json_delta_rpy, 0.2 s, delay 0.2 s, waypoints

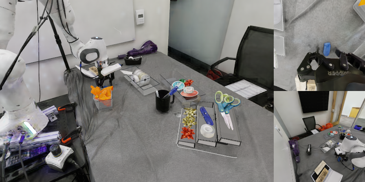R 437 220 12, 0 0 -100, -95 -30 0, 66. Camera 246 -732 618, 33 75 -57, 89 -44 -7

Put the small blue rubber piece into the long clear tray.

{"arm": {"position": {"x": 0.3, "y": -0.1, "z": -0.9}, "rotation": {"roll": -0.1, "pitch": 0.0, "yaw": 0.1}, "grip": 0.31}}
